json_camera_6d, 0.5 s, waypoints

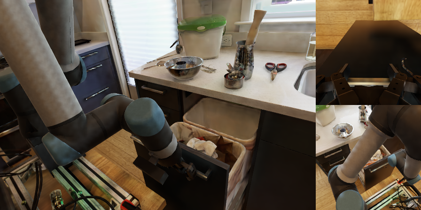R 67 205 575, 34 65 68, -74 -25 62, 70. Camera 382, -13 -85 -51
{"arm": {"position": [0.067, 0.205, 0.575], "rotation": [-0.573, 0.717, -0.397, -0.744, -0.253, 0.618], "gripper": 0.070}}

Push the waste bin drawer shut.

{"arm": {"position": [0.091, 0.188, 0.597], "rotation": [-0.567, 0.722, -0.397, -0.748, -0.249, 0.616], "gripper": 0.070}}
